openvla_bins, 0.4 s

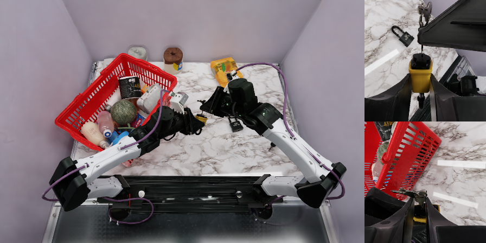R 90 -59 806, -54 -31 78, 77 17 61, 17. L 67 2 822, 80 -36 48, 58 22 -79, 24. Camera 973, 2 -47 -88

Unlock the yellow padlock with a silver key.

128 128 128 128 128 128 0 128 128 128 128 128 128 0
